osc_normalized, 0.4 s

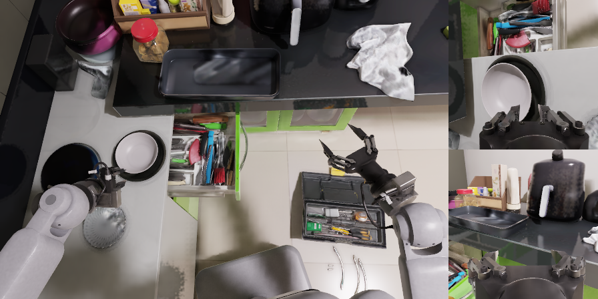R 423 -340 192, 95 21 -25, 23 -97 3, 88. L 513 271 95, 45 -18 -87, -83 26 -49, 30. Camera 146 -37 1004, 37 -1 -93, -26 -96 -10

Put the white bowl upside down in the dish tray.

[0.000, 0.000, 0.000, 0.000, 0.000, 0.000, -1.00, 0.023, -0.007, -0.050, 0.038, 0.008, -0.080, 0.33]
